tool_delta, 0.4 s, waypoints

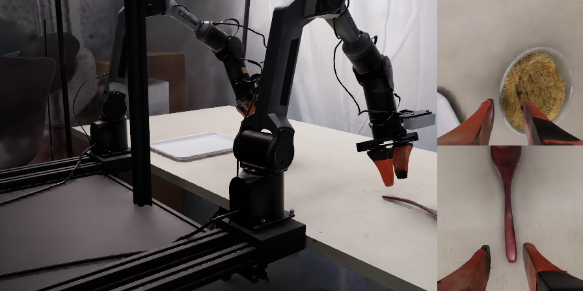R 366 320 971, 19 94 -29, -85 1 -52, 34. L 103 288 1329, 32 89 -33, 24 -41 -88, 27. Camera 377, 0 26 97, 100 0 0

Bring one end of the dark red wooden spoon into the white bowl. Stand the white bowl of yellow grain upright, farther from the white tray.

R496503546499500499499 L496495546501499500501
